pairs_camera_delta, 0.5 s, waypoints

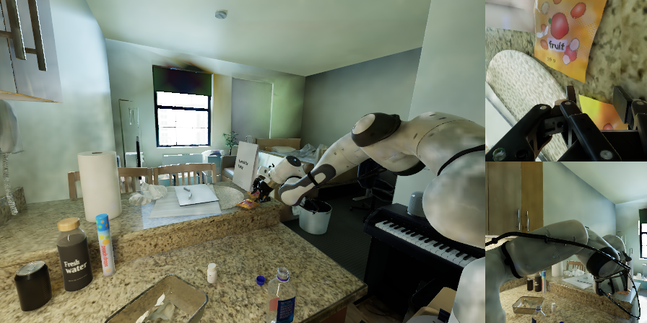R 67 194 1076, -44 57 69, 39 81 -43, 44. Camera 540, 3 -98 -19

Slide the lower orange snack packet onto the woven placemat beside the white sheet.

position x=+1 y=-31 z=-47 rotation rx=+0.1 ry=+0.3 rz=-0.3 grip=+1
